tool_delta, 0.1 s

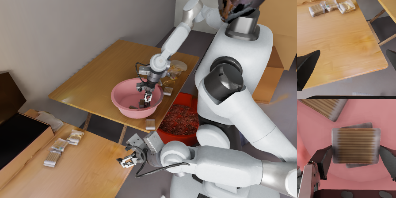R -26 939 1067, -26 97 0, 2 0 100, 69. L -98 789 593, -63 58 52, 64 0 77, 98. Camera 970, 0 65 76, 100 0 0

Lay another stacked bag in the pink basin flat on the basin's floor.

R504501493500500500487
